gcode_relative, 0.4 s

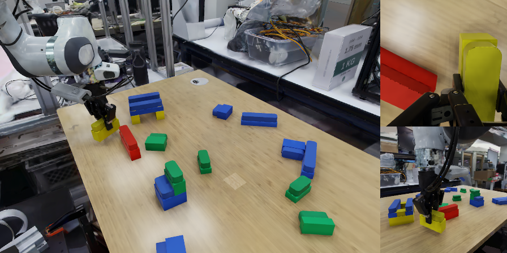R 351 373 63, 2 1 -100, -40 92 0, 32. Camera 222 -383 512, 44 71 -56, 83 -55 -5

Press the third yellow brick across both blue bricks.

G91 G1 X36.8 Y8.1 Z44.0 A0.1 B-0.2 C7.7 S0.0
